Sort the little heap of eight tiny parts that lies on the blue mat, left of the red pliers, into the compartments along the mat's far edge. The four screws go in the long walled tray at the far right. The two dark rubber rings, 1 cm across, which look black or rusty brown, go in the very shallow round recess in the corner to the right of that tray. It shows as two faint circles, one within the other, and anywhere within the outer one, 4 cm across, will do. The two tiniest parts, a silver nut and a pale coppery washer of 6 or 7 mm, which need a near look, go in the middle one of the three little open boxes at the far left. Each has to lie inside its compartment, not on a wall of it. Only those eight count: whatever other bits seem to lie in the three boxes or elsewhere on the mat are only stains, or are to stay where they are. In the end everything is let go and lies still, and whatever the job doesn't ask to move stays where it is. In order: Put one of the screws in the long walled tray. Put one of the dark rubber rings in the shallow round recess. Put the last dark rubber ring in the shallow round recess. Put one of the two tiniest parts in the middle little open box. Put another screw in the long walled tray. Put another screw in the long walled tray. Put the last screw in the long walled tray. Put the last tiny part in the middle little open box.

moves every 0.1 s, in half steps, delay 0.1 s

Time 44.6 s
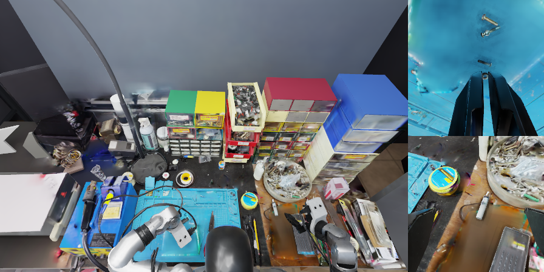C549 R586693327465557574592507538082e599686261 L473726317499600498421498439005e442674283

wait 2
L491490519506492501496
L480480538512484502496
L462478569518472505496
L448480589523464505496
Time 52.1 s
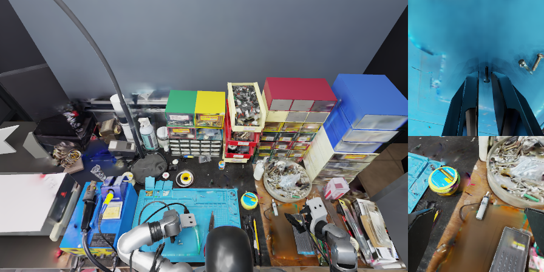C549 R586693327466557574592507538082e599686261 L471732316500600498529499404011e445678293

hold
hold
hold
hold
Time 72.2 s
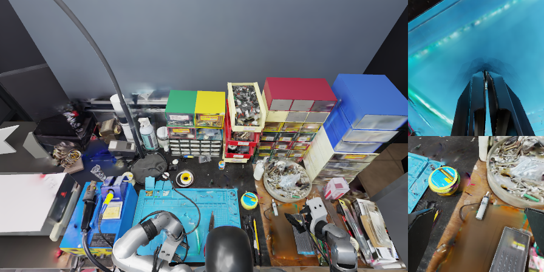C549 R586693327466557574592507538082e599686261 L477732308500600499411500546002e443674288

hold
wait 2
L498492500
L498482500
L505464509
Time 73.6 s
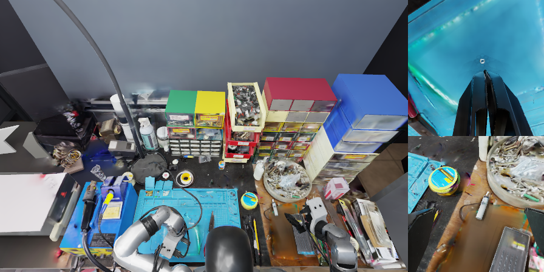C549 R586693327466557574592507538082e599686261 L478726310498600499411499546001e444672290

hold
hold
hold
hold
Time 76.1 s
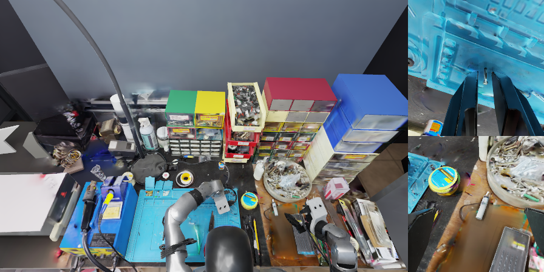C549 R586693327466557574592507538082e599686261 L516731357505598521406512467012e480679317

L497496504
L497498504
L499498504
L499498504
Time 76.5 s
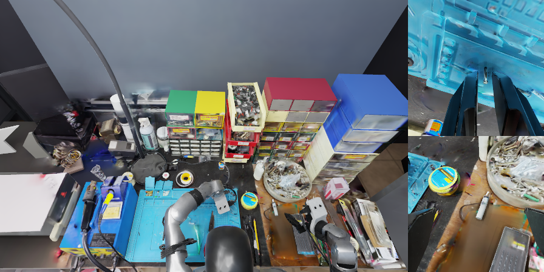C549 R586693327466557574592507538082e599686261 L516731358505598522406512467012e480679317

L498498502
hold
hold
hold
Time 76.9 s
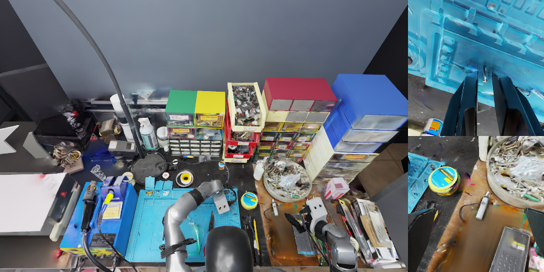C549 R586693327466557574592507538082e599686261 L516731358505597522406512467012e479679317

hold
L495476495
L490456488
L468448457494500501500
L454456427486502500500
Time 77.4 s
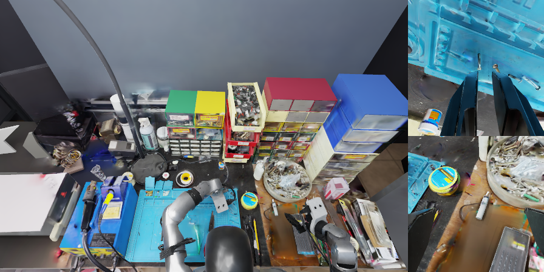C549 R586693327466557574592507538082e599686261 L514727357504597523406511467012e476676316

L439476404482504501500
L441492394481506503500
L439502392483506504500
L437504392483506504500
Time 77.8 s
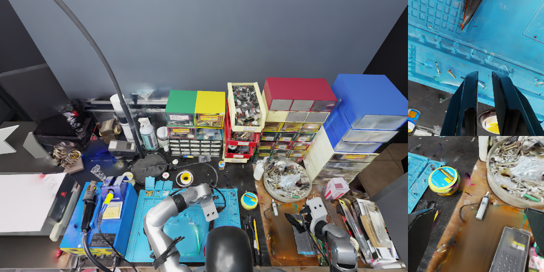C549 R586693327466557574592507538082e599686261 L503722345502599516407508465012e464671311

L435506393481506503500
L435506393481508503500
L433508393481508505500
L433512393481508505500
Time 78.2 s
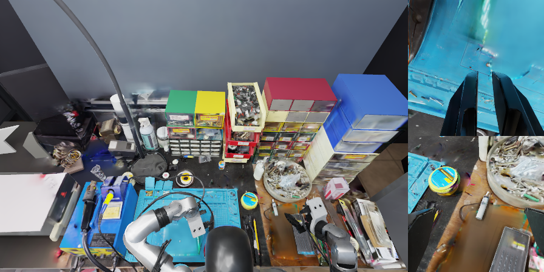C549 R586693327466557574592507538082e599686261 L488721327501600508407504464012e450670297

L445524409483508504500
L458532425486508502500
L475538452490508503500
L486536470493506503500
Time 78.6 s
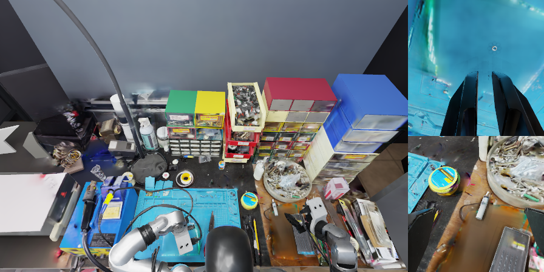C549 R586693327466557574592507538082e599686261 L479724313500600501406500465012e442672285

L496526483493504503500
L498516488
L499510490
L499508490
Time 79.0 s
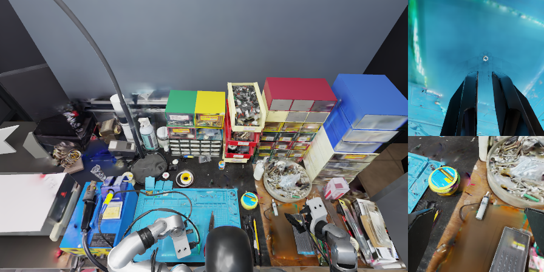C549 R586693327466557574592507538082e599686261 L478726312499600501406499467012e442673283

L499508490
L499508490
L499506492
L501504496
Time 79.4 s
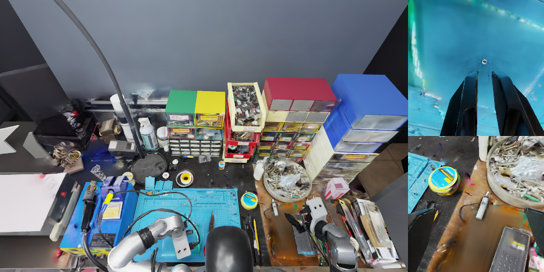C549 R586693327466557574592507538082e599686261 L477727311499600499406499467012e442673283

hold
hold
hold
hold
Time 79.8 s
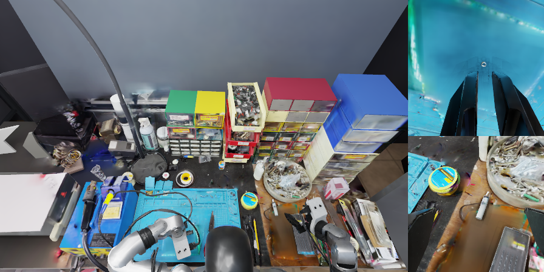C549 R586693327466557574592507538082e599686261 L478728310499600498406498467012e442674283

L500504500
L502510500
L502512500502500498500
L502510500
L500510500
L500512500
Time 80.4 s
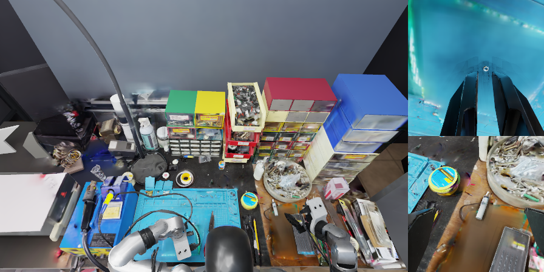C549 R586693327466557574592507538082e599686261 L478729310499600498405499467012e442674284

L500510500
L500508500
L500508500
L500508500
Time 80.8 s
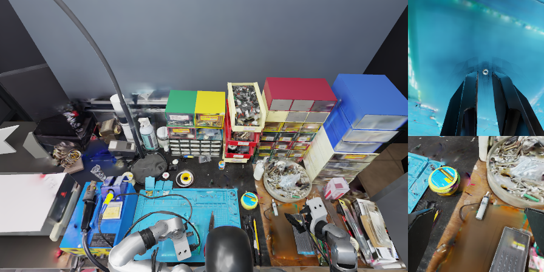C549 R586693327466557574592507538082e599686261 L478731310500600499406499467012e442674284

L500508500
L500506500
L500504500
L500500500
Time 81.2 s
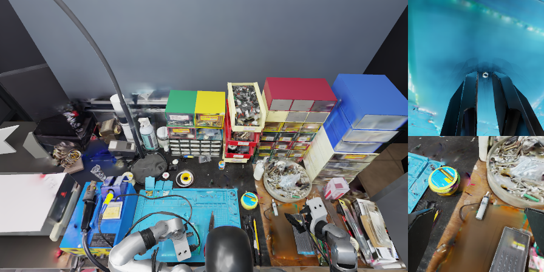C549 R586693327466557574592507538082e599686261 L478732310499600499406499467012e442674284

hold
L500498500
L500496500
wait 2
L502498500
L502498500500500500487
L502498500500500500487
hold
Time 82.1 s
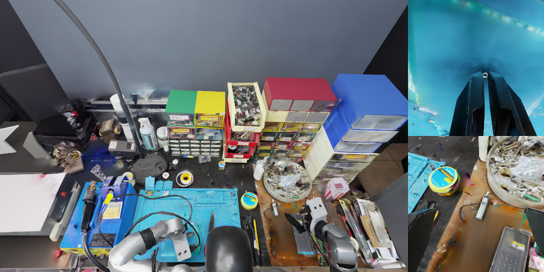C549 R586693327466557574592507538082e599686261 L478732310499600499406499467004e442674284

hold
hold
L500490500
L500482500
L495466509
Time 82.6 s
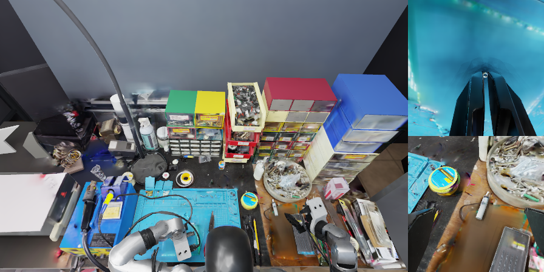C549 R587693327466557574592507538082e599686261 L478731310499600499406499467004e442674284

L489456517
L490466515
L495484507
L498498502
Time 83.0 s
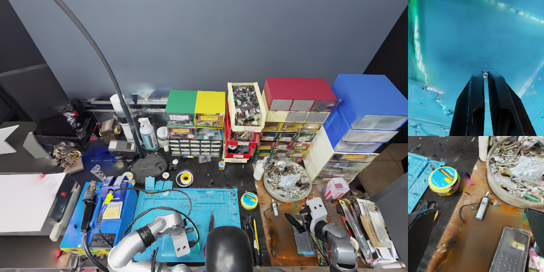C549 R587693327466557574592507538082e599686261 L477725312499600499405499467004e442673283

hold
hold
L487490520506490501496
L476482541510484503496
L459480575518472505496
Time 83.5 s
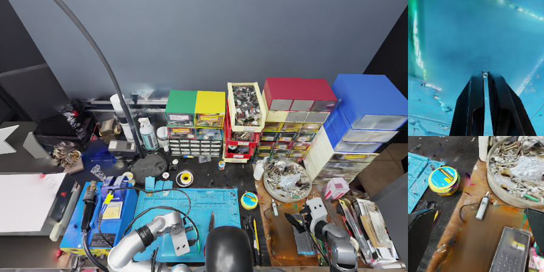C549 R587693327466557574592507538082e599686261 L476724314499600500406499465004e442673283

L445482597521464505496
L437488612528458504496
L435494614528456504496
L433498613528456502496
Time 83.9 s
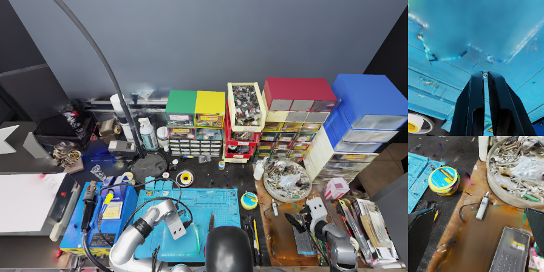C549 R587693327466557574592507538082e599686261 L467722329495599511416502446004e443673286

L431498615528456502496
L428502617530456500496
L428504617532456501496
L437516598526466500496
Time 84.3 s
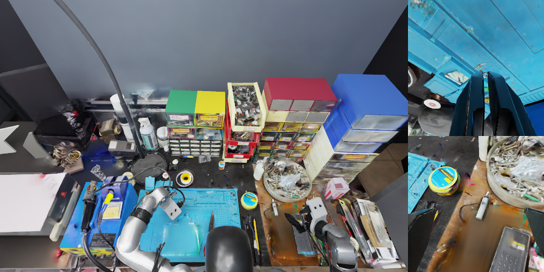C549 R587693327466557574592507538082e599686261 L457723348491596525431512429004e446674293

L446524579520474499496
L462528549512486500496
L476528529506492501496
L486518514
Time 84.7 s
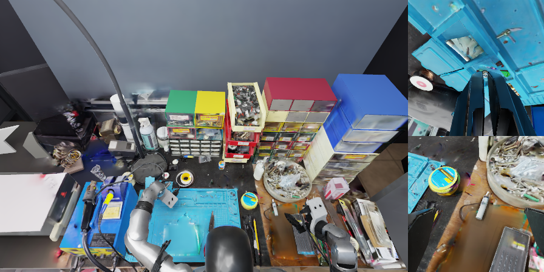C549 R587693327466557574592507538082e599686261 L450728360488594532441519422004e450677300

L493512507
L493502503
L493500503
L495498503502500502514
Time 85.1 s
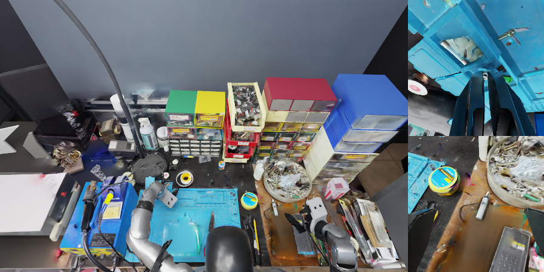C549 R587693327466557574592507538082e599686261 L449731361488594532441519421004e450678301

L495498503502500502507
L496498501
L496498501
L498498502
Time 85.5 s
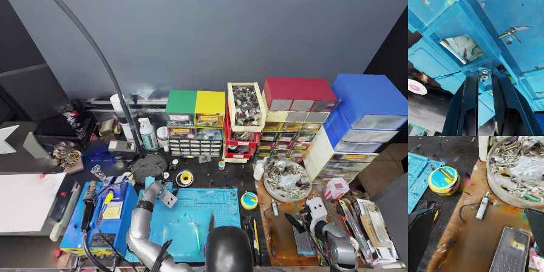C549 R587693327466557574592507538082e599686261 L449731361487594533441519422011e450678302

hold
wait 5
L503474494
L508452489
L532442458490504497534
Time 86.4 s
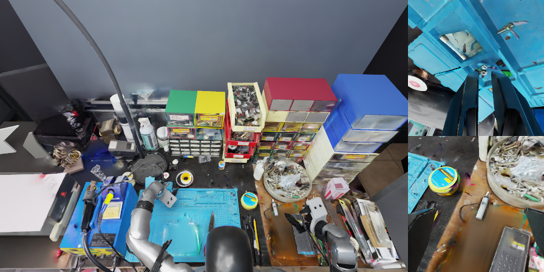C549 R587693327466557574592507538082e599686261 L448728361486593533441519421011e450677300

L557446429481510493534
L575466404473514492522
L584486395471516492500
L587498391471518492500
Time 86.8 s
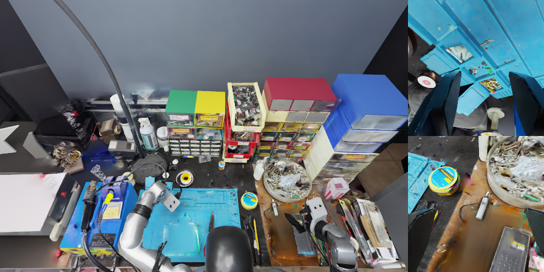C549 R587693327466557574592507538082e599686261 L456719349489596524438512422044e446673294

L587500389471518492500
L585498389471516492500
L583500389471516490500
L571500403475512490500
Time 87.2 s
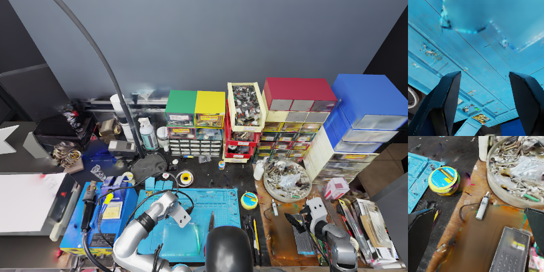C549 R587693327466557574592507538082e599686261 L470719331495599509432503427044e444671289

L559500418479510493500
L541500439486506496500
L529502456492504499500
L516502474
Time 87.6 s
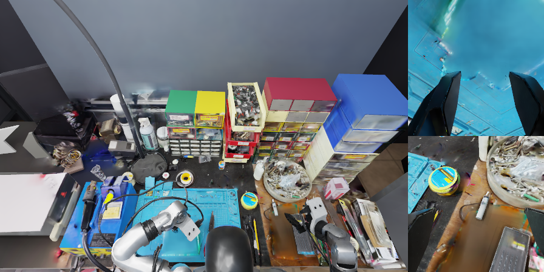C549 R587693327466557574592507538082e599686261 L479718319500600500428500430044e444670288

L508502487
L503502494
L501502496
L501502496
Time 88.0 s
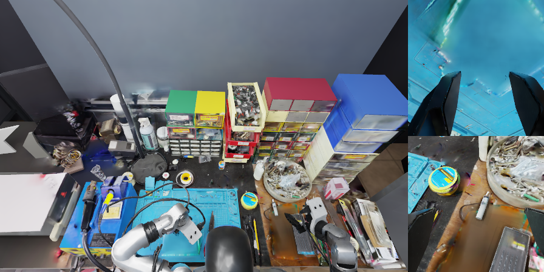C549 R587693327466557574592507538082e599686261 L480718317499600499428499430044e444670288

L501502496
L501502496
L501502496
hold
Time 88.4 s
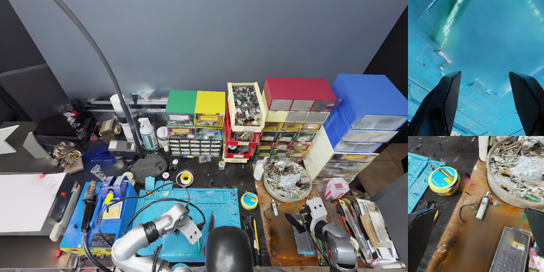C549 R587693327466557574592507538082e599686261 L481718317500600499428499430044e444670288

hold
hold
hold
hold
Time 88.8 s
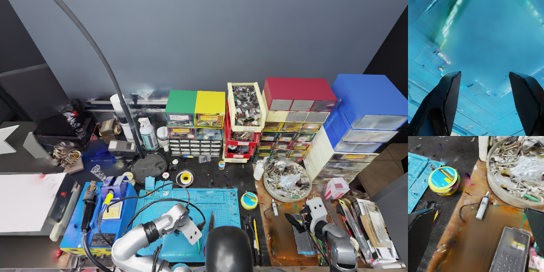C549 R587693327466557574592507538082e599686261 L481718317500600499428499430044e444670288

hold
hold
hold
hold
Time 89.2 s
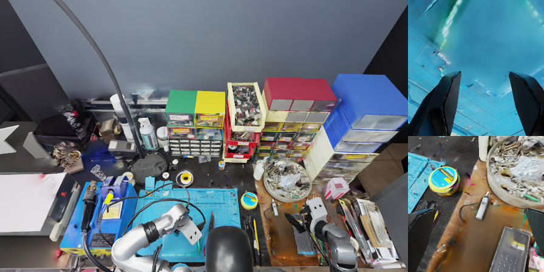C549 R587693327466557574592507538082e599686261 L481718317500600499428499430044e444670288

done
